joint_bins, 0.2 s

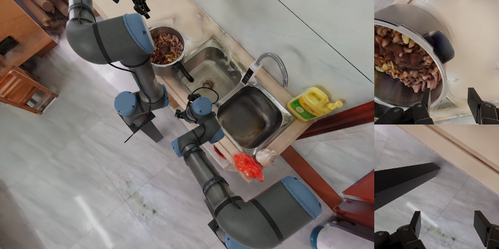R joints -10 -111 -108 -39 101 47, 187 179 794, -15 21 -97, 53 -81 -26, 66. L joints -23 -95 -98 -94 69 -76, 390 717 956, 23 -40 -89, 60 78 -19, 47. Camera 27 -29 1819, 14 17 -97, 76 -65 0

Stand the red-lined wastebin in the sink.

152 103 112 152 110 128 192 128 128 128 128 128 128 140
